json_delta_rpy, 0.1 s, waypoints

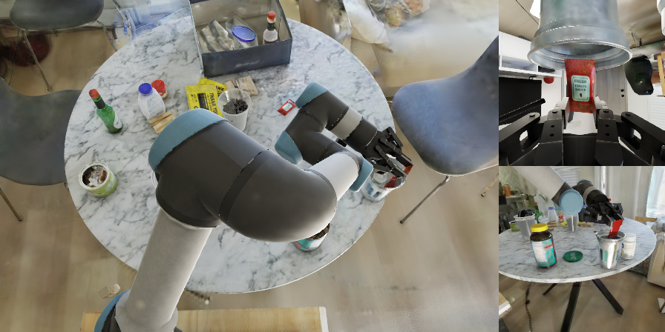R 451 -488 174, -53 -79 -31, 83 -56 0, 28. Camera 60 -114 943, 46 0 -89, -1 -100 0

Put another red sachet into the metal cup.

{"arm": {"position": {"x": -0.7, "y": -0.9, "z": -23.0}, "rotation": {"roll": 0.1, "pitch": 0.2, "yaw": 0.1}, "grip": 0.20}}
